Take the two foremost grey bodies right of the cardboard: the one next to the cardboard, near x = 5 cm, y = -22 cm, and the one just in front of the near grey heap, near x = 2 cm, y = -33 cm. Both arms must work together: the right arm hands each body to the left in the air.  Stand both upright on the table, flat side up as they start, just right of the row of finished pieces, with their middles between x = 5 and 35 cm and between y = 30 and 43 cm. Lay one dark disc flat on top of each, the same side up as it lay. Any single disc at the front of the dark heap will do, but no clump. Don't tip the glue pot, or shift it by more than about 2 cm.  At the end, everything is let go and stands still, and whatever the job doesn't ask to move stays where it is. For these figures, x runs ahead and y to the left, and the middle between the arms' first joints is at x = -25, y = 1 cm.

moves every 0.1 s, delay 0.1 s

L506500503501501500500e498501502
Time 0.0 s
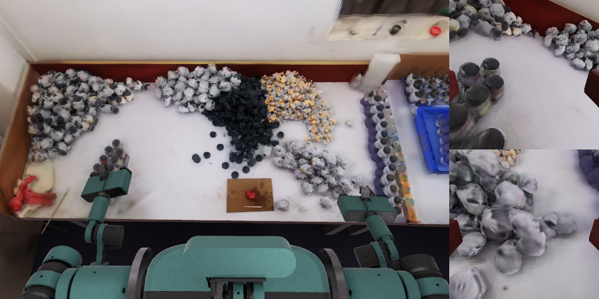C567 R606764328500563578600503497087e614744203 L401758355503534594594468509086e407753217

R500497501 L525501513502505500500e493505510
R500498501 L548498522504510501500e487509519
L571494526506515502500e482511527
L591491523508519504500e479511534
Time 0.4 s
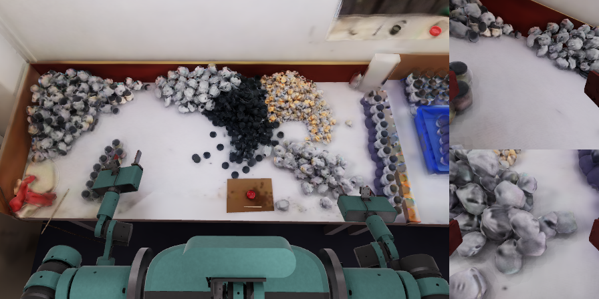C567 R606764328500563578600503497087e614744203 L415756361512530595595468498086e404754221

R500498500 L607489513510523505500e476510538
L617490497512526507500e476508540
L618495478512528508500e476505541
L611502460512529509500e477502539
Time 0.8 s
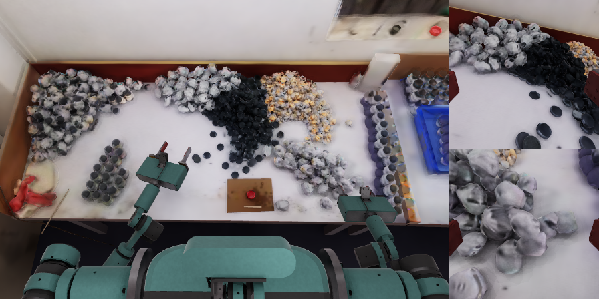C567 R606764328500563578600503497087e614744203 L462751362543516589589478460086e394758237

L594509448511528509500e480500535
L574516444509525509500e484498529
L551517453506519507500e488498522
L528513470503511504500e493498514
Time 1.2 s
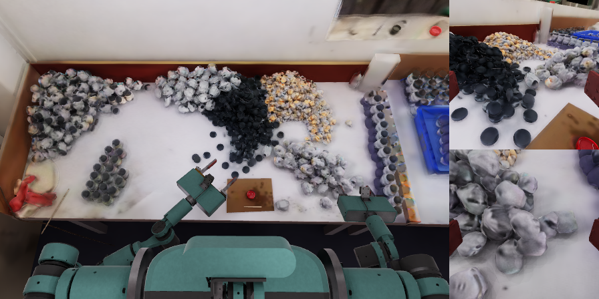C567 R606764328500563578600503497087e614744203 L500755340573511568568496427086e387759250

L509507489501504502500e497499506
L502504498
L501503500
L501503500
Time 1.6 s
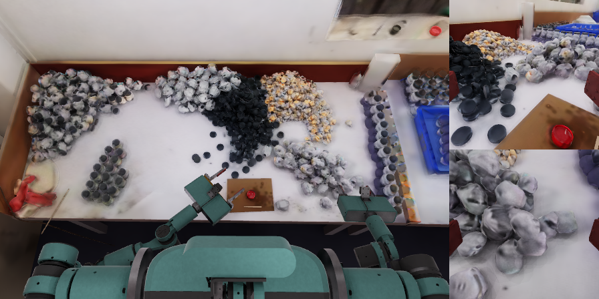C567 R606764328500563578600503497087e614745203 L505757334577512563563500423086e385758253

L500503500
L500503499
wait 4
R492501502499499502500e500503505
R472504506497498508500e501509517
R447506509494495515500e503516532
R426506508490492518500e504520548
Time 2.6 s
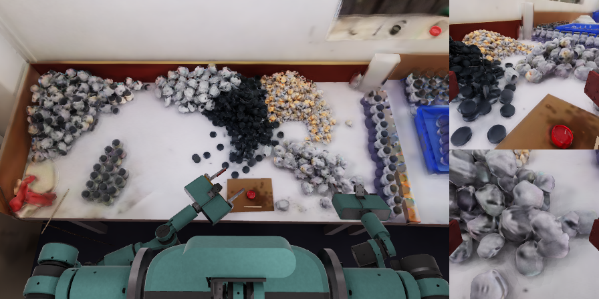C567 R598765329492565576599512499087e615747209 L505757334577512563563500422086e385758253

R415506501486489517500e505520560
R414507490483486512500e505516568
R424508481481486506500e504510574
R443511474481487498500e504503575
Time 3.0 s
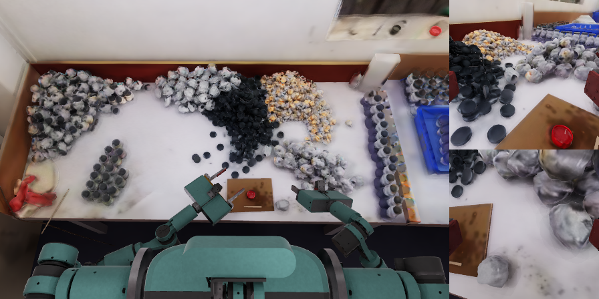C567 R562768328465576555593536509087e617754235 L505757334577512563563500422086e385758253

R465513471483488490500e504496572
R487515474485491485500e503491564
R502513481489494484500e502488552
R510509489494497486500e502488539
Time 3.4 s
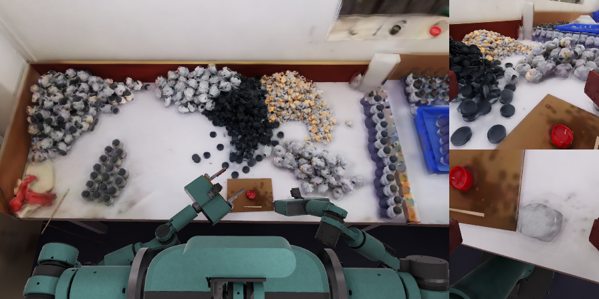C567 R549774316471591528596526515087e619753263 L505757334577512563563500422086e385758253

R508505495497498491500e502492522
R503501499499499497500e500497509
hold
hold
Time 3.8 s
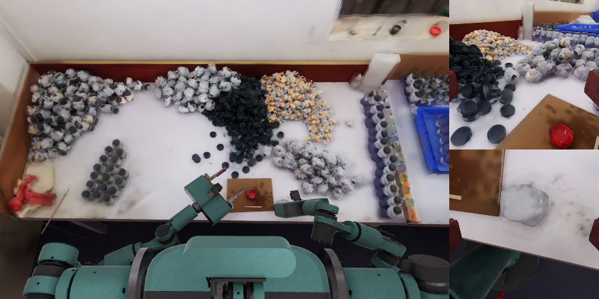C567 R551776314481595523597516516087e620750272 L505757334577512563563500422086e385758253

hold
hold
R498503503500500500476
R496506507500500500476
R496508507500500500490
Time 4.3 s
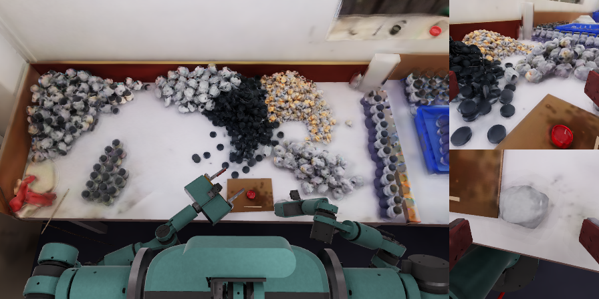C567 R551777315481595523598516515069e620750272 L505757334577512563563500422086e385758253

R497510506
R497510505
R497509503
R499506502
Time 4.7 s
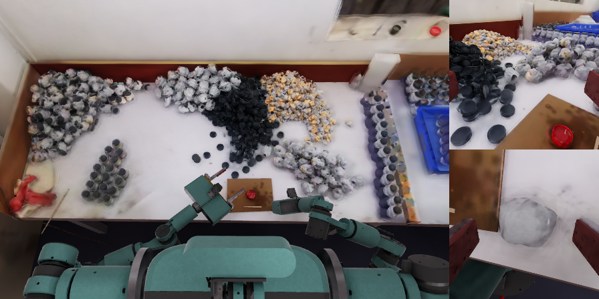C567 R549781317481595523597516516063e620750273 L505757334577512563563500422086e385758253

R499506502
R499507502
R499507502
R499505501
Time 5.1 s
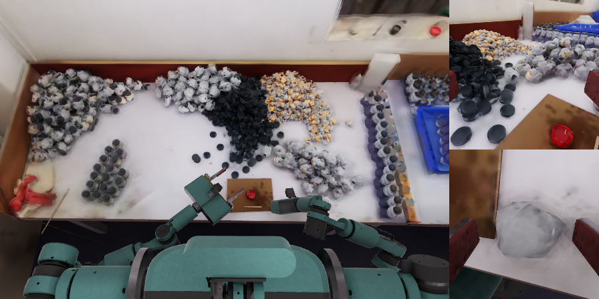C567 R549784318481595523597516516063e620750272 L505757334577512563563500422086e385758253

R499503501
R499504501
R500503501500500500460
R500500500500500500460
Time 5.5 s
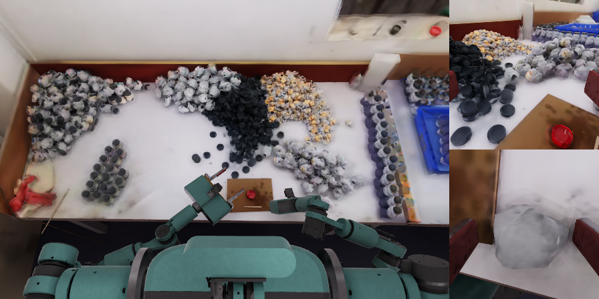C567 R548786319481595523597516516055e620750271 L505757334577512563563500422086e385758253

R500500500500500500460
R500500500500500500460
R500500500500500500460
R500500500500500500460
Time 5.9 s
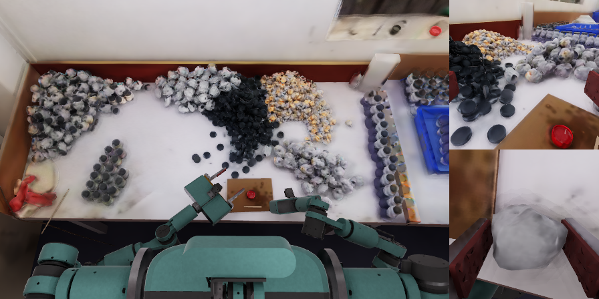C567 R548786319481595523597516516044e620750271 L505757334577512563563500422086e385758253

R501494499
R502489497
R502488497
R502488497
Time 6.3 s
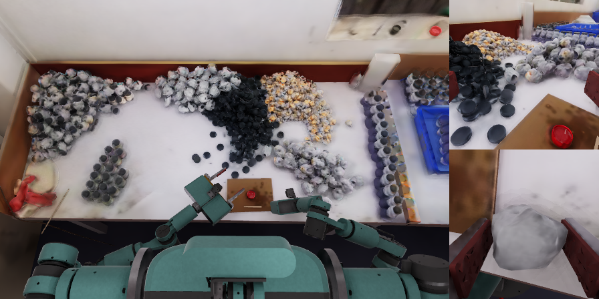C567 R549783318481595523598516516044e620750272 L505757334577512563563500422086e385758253

R501493499
hold
hold
hold
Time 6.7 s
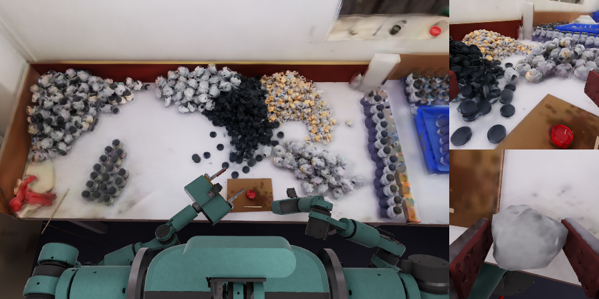C567 R549781317481595523597516516044e619750274 L505757334577512563563500422086e385758253

R496499504500498499490e495499506
R483496517500493499490e485496520
R467491531500487499490e472490536
R454482539500482500490e462482547
R446473540500479501490e457474551
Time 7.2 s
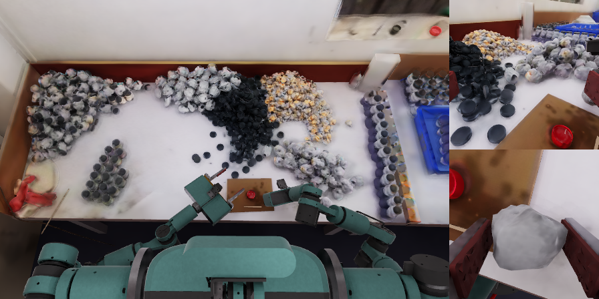C567 R540778327479596520594514530044e611746284 L505757334577512563563500422086e385758253

R445466536500478501490e455467549
R449464528500480501490e458465541
R458468518500485501490e466469530
R474479509500490501490e479480517
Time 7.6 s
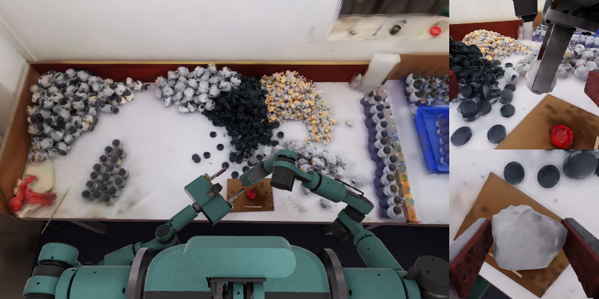C567 R518765341473596512580515557044e594734303 L505757334577512563563500422086e385758253

R491492503500496500490e493492506
R498499501
hold
hold
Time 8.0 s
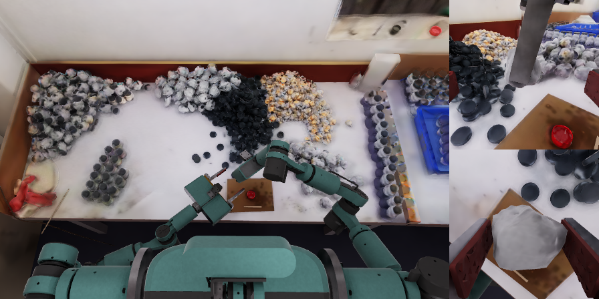C567 R514761343472595510577516562044e590730307 L505757334577512563563500422086e386758254

hold
L507504506e506501508
L523510519e519502524
L533512529e528501536
L527507524e523499530
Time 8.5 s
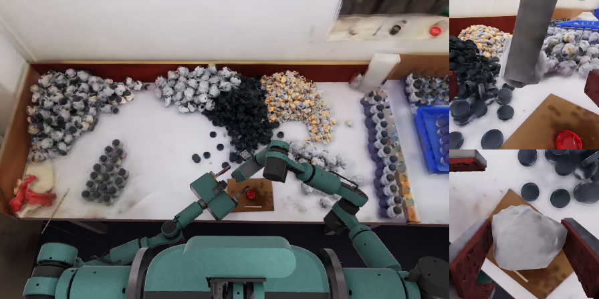C567 R514761343472595510577516562044e590730307 L511762339577513563563499423086e389759259

L511501511e510499514
L502498503
hold
hold
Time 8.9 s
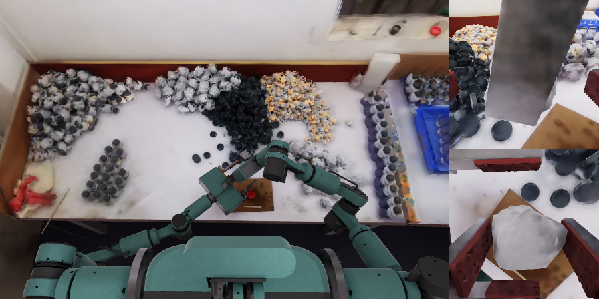C567 R514761343472595510577516562044e590730307 L516763343577513562563500422086e394758265

hold
L500500500500500500460
L500500500500500500460
L500500500500500500460
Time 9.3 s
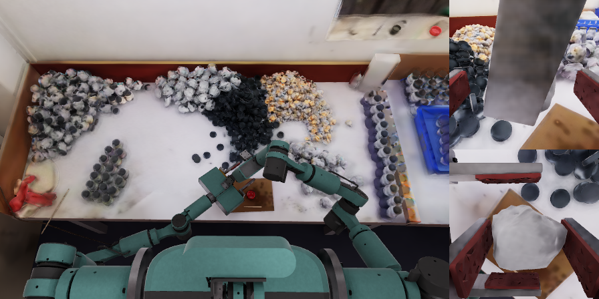C567 R514761343472595510577516562044e590730307 L516763343577513562563500422062e394758265

L500500500500500500460
L500500500500500500460
L500500500500500500460
L500501500500500500460
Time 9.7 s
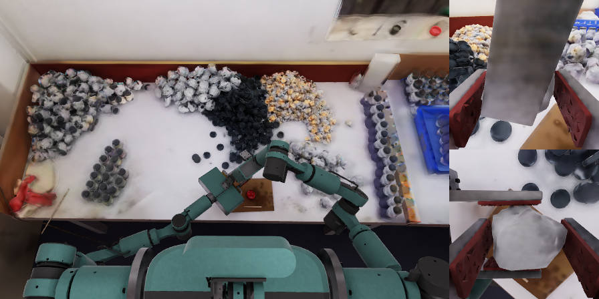C567 R513761343472595510577516562044e590730307 L516763343577513562563500422041e394758265

hold
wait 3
R500500500500500500514
R500500500500500500513
R500500500500500500508
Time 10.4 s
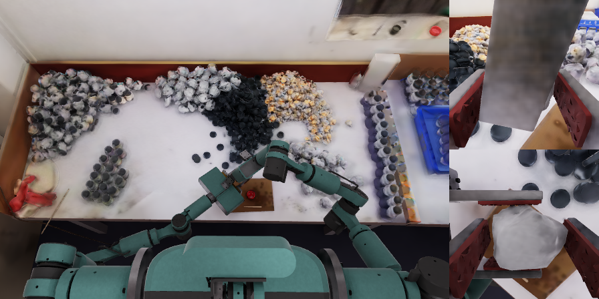C567 R513761343472595510577516562053e590730307 L516763343577513562563500422041e394758265

hold
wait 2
R502494499
R504489499
R504488499
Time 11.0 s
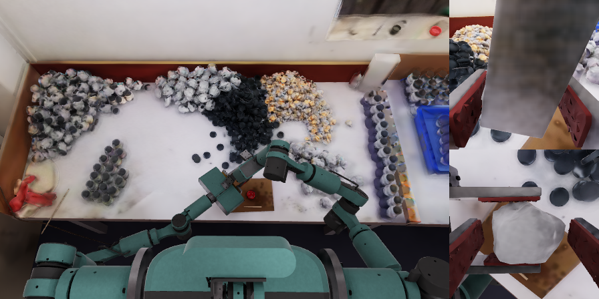C567 R514760343473596510577516562056e590729307 L516763343577513562563500422041e394758265

R503488499
R503487499
R504487499
R502493499
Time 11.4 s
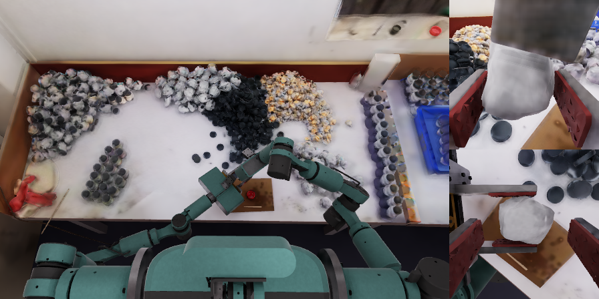C567 R516754342472596510577516562056e589728309 L516763343577513562563500422041e394758265

Re497503497
Re497504496
hold
hold
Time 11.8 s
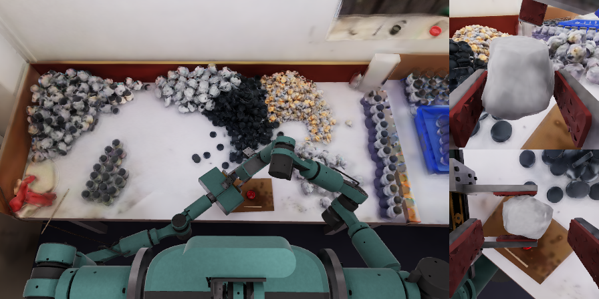C567 R516753342472595510577516562056e589728309 L516763343577513562563500422041e394758265

hold
L492502506499496500490e500500497
L470507522497487500490e500502487
L441515537495475500490e500503473
L412523541494466500490e500503463
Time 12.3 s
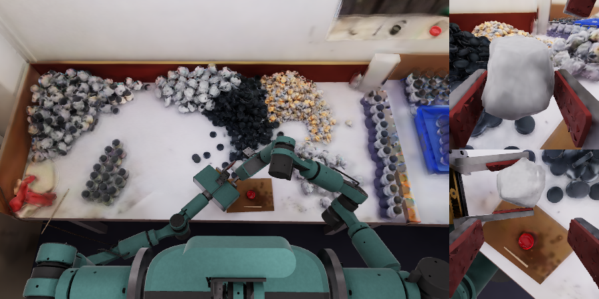C567 R516753342472595510577516562056e589728308 L506765351567515573574498433041e394759261

L388528533495460500490e500502455
L373529518496457501490e501499452
L370525500497459503490e501496453
L382518485498464504490e501494458
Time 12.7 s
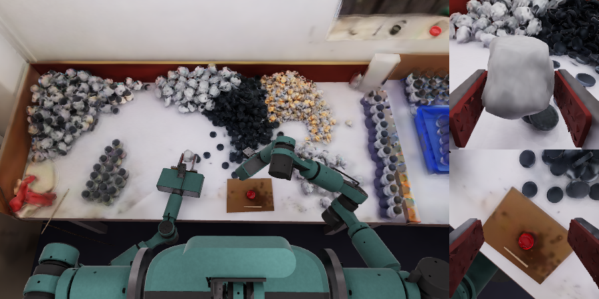C567 R516753342472595510577516562056e589728308 L456776364513520597599496487041e394759243

L409511478500473504490e501494467
L446505483501484503490e501496480
L481502492500494501490e501498493
L497501498
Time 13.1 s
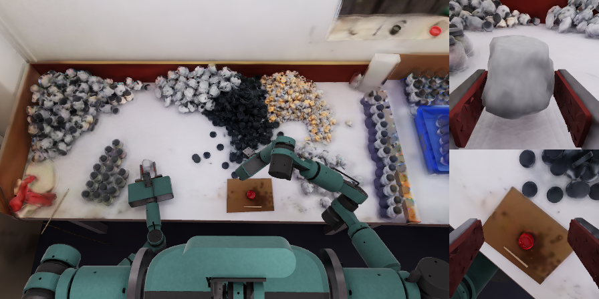C567 R516753342472595510577516562056e589728308 L423780358478520595598501522041e394757231

hold
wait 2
R503502500500501501500e502504497
R510505498501504502500e506515488
R521510496501508504500e510526477
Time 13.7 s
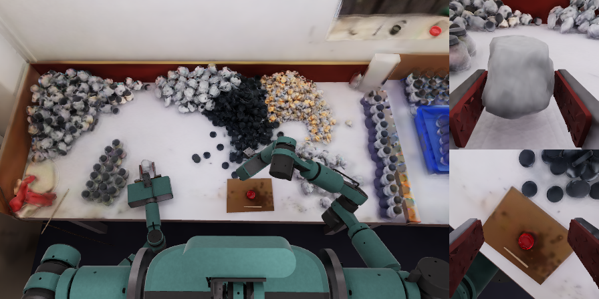C567 R517753342471595511577516561056e589730306 L422780357478520595597501523041e394757231

R533514494500513505500e515535465
R547518492499518505500e517539454
R560522488499523505500e520540444
R573524482499527503500e522537435
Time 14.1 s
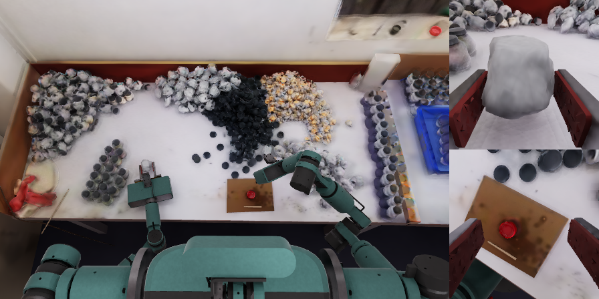C567 R534760338468593519588522542056e595744290 L422780357478520595597501523041e394757231

R583524475498528500500e520530432
R587524467497529497500e519522432
R584519463497528496500e518514436
R574513463497524495500e515507446
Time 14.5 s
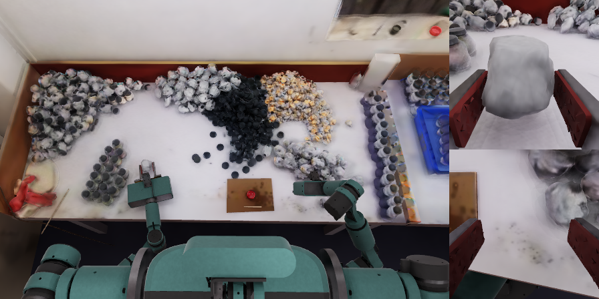C567 R569769326479594528598521501056e603756262 L422780357478520595597501523041e394757231

R558508467497518495500e510503459
R534504479498510497500e506501476
R512501493499504499500e503500492
hold
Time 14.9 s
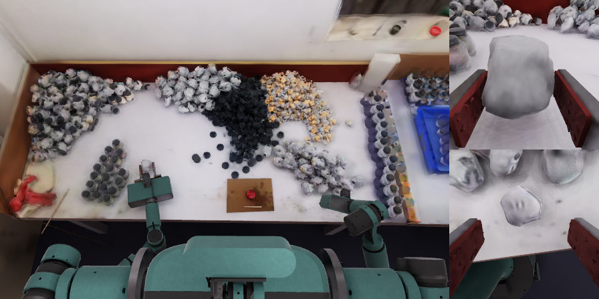C567 R590772314491596528596515478056e607758246 L422780357478520595597501523041e394757231

hold
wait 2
R498505502500500500506 L501503500499500500490
R496510503500500500506 L501506500498500500490
R497512503 L500507499497500499490
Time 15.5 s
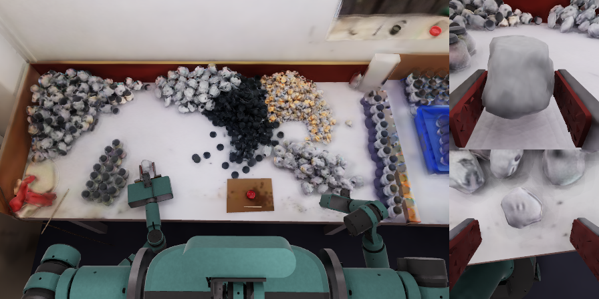C567 R589773315491596528596515478061e607757245 L422780357478521595597500523040e395757230

R498512503 L500507499497500499490
R498512504 L500507499497500500490
R498513504 L500507500497500499490
R498513503 L500506500
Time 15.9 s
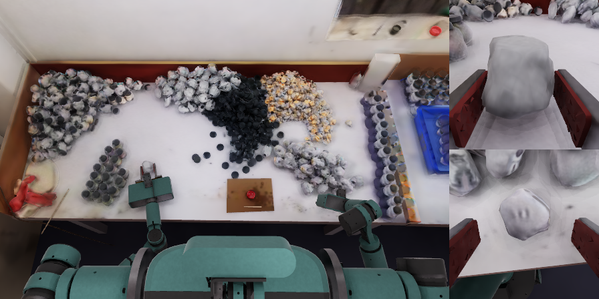C567 R588779317491596528596515478062e608757242 L423784357478526594597501523040e395757230

R498512503 L500506499498500500490
R498512503 L501506499497500500490
R499512504 L501505500497500499490
R499509503 L500504500
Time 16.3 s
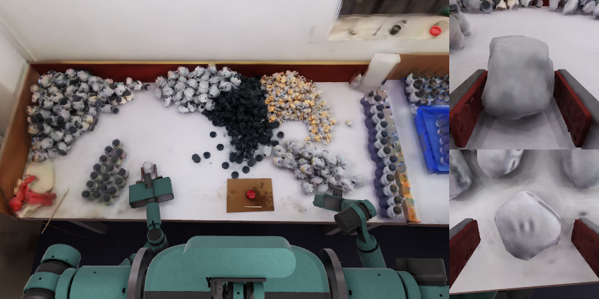C567 R587784318491596528596515478062e608757240 L423786357478529593597501523040e396757230

R499506501 L500503499
R500503500500500500460 L500502499500500500528
R500500500500500500460 L500501500500500500528
R500500500500500500460 L500500501500500500522
